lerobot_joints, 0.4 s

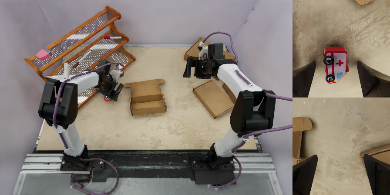R joints 2 99 76 -29 -16 6, 427 -239 129, 57 29 -77, 11 -95 -28, 87. L joints -13 108 68 -31 6 17, 365 213 16, 27 -18 -94, -52 -85 1, 78. Camera -114 13 861, 48 -1 -88, 0 -100 1
{"right_j1.pos": 2.1, "right_j2.pos": 99.5, "right_j3.pos": 75.7, "right_j4.pos": -28.8, "right_j5.pos": -15.5, "right_j6.pos": 6.3, "right_grip.pos": 99, "left_j1.pos": -12.9, "left_j2.pos": 108.5, "left_j3.pos": 68.3, "left_j4.pos": -31.1, "left_j5.pos": 6.2, "left_j6.pos": 16.7, "left_grip.pos": 89}

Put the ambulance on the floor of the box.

{"right_j1.pos": 2.1, "right_j2.pos": 99.5, "right_j3.pos": 75.7, "right_j4.pos": -28.8, "right_j5.pos": -15.5, "right_j6.pos": 6.3, "right_grip.pos": 99, "left_j1.pos": -13.0, "left_j2.pos": 108.1, "left_j3.pos": 68.0, "left_j4.pos": -31.1, "left_j5.pos": 5.9, "left_j6.pos": 16.6, "left_grip.pos": 37}
